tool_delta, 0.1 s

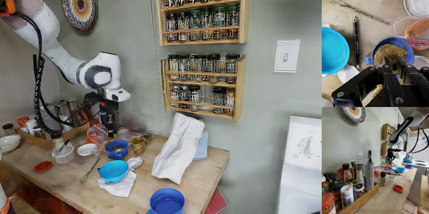R -257 418 812, -14 99 -1, -23 -2 97, 17. Camera 547, -3 36 93, 100 8 0

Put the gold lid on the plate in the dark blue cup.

R483510522503498502483
